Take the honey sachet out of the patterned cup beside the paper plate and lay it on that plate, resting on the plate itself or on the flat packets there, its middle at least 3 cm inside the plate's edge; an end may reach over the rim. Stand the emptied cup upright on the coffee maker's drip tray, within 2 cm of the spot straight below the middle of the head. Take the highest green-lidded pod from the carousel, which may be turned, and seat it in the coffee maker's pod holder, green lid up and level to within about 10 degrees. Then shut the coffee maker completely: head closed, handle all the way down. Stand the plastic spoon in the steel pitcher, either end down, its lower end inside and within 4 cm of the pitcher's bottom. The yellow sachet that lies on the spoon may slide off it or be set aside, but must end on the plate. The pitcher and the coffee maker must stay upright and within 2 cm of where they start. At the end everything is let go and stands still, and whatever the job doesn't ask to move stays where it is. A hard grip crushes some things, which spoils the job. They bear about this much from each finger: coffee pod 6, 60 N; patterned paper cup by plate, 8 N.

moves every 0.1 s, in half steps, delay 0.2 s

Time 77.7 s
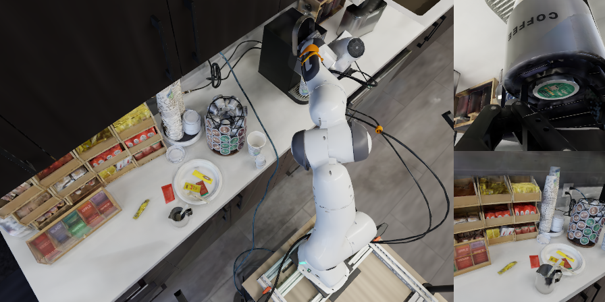C564 R608760501490578562401499486062e579691350

R446430452501488461460
R454458452500492467460
R454472445501492463467
R457476442502492457476
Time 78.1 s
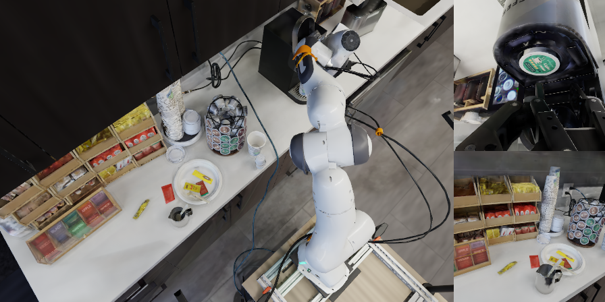C564 R600749498496579562403512479024e576688344

R475480453502494466485
R460476470509494463495
R456472487512494458500
R449470516520494453500
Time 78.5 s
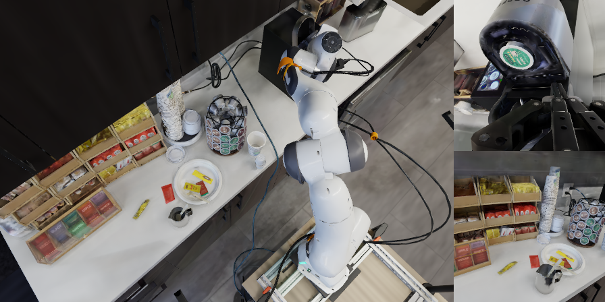C564 R593747492506579561408528473000e570685338

R439468541524496452500
R453474550525498459500
R458472564525500457500
R455464575527500455500
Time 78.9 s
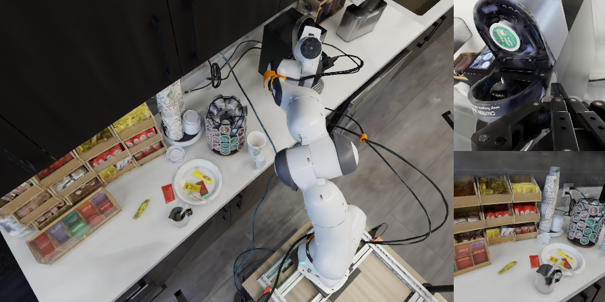C564 R583746493516573567416545471001e563687336

R457460574527500459500
R446456579529498458500
R442456578529498458500
R441456574528498460500
